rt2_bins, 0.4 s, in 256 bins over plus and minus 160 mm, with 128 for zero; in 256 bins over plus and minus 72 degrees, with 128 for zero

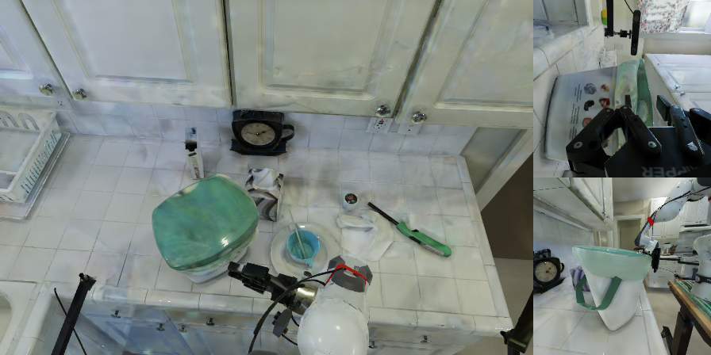R 432 187 184, 17 98 5, -4 -5 100, 45. Camera 62 32 1136, 57 10 -81, 18 -98 0

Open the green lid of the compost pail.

0 128 128 128 128 128 128 126
